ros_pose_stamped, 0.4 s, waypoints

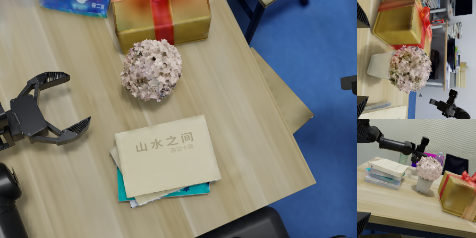R 297 -321 129, 29 93 -22, 25 -29 -92, 94. L 481 152 105, 11 -96 -26, -99 -11 -1, 94. Camera 216 58 901, 18 -7 -98, -38 -93 0
right_pose: {position: {x: 0.2974, y: -0.3207, z: 0.1292}, orientation: {x: -0.780, y: -0.012, z: -0.196, w: 0.595}}
right_gripper: {position: 0.0944}
left_pose: {position: {x: 0.4806, y: 0.1521, z: 0.1050}, orientation: {x: 0.590, y: -0.530, z: 0.455, w: 0.404}}
left_gripper: {position: 0.0944}

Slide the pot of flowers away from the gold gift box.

right_pose: {position: {x: 0.2350, y: -0.3197, z: 0.0796}, orientation: {x: -0.704, y: 0.030, z: -0.031, w: 0.709}}
left_pose: {position: {x: 0.4827, y: 0.0810, z: 0.0545}, orientation: {x: 0.533, y: -0.588, z: 0.405, w: 0.454}}
